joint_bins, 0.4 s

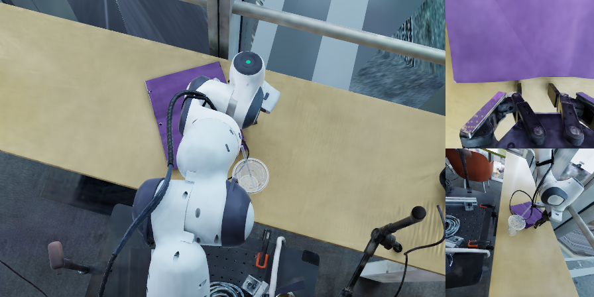R joints 13 50 -11 -92 11 141 55, 685 42 11, 1 -1 -100, 84 54 0, 48. Camera 177 -35 1422, 26 7 -96, 28 -96 0

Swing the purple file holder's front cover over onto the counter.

143 125 126 122 130 130 147 141
